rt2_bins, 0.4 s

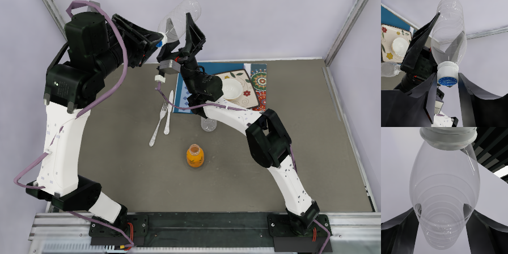R 452 71 478, 41 33 85, -28 -84 46, 62. L 347 126 511, 89 -38 -27, 4 -51 86, 29. Camera -162 10 959, 50 5 -86, 1 -100 -5

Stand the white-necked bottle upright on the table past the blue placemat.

0 128 128 128 128 128 128 192 130 125 129 180 107 111 202
